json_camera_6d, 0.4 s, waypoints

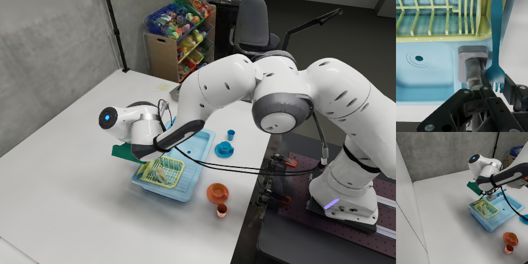R -208 41 953, 16 24 96, -95 -23 21, 22. Camera 907, 0 -68 -74
{"arm": {"position": [-0.208, 0.041, 0.953], "rotation": [-0.275, 0.943, -0.187, -0.949, -0.234, 0.212], "gripper": 0.022}}

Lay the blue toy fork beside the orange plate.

{"arm": {"position": [-0.198, 0.038, 0.942], "rotation": [-0.277, 0.942, -0.188, -0.945, -0.232, 0.229], "gripper": 0.000}}
